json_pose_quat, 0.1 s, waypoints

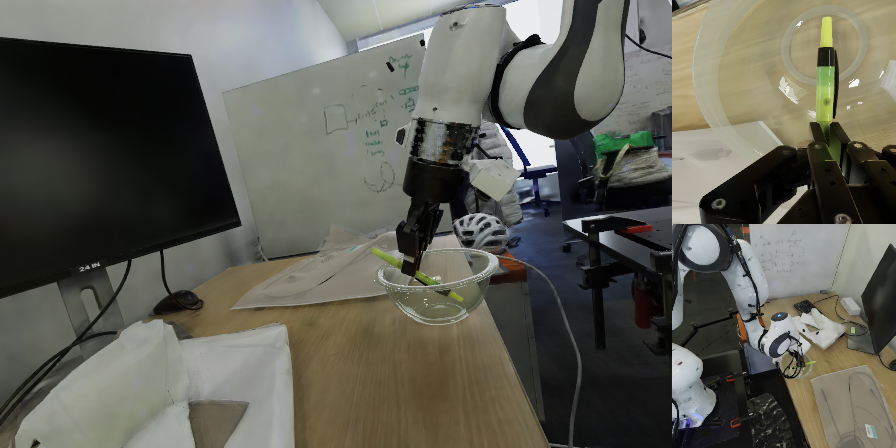R 512 55 75, 36 -14 -92, 33 94 -2, 11. Camera 463 565 242, 29 -95 -15, -95 -25 -21
{"arm": {"position": [0.512, 0.055, 0.075], "rotation": [0.194, 0.164, 0.966, -0.041], "gripper": 0.011}}

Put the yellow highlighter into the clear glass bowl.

{"arm": {"position": [0.511, 0.060, 0.072], "rotation": [0.194, 0.161, 0.967, -0.032], "gripper": 0.000}}
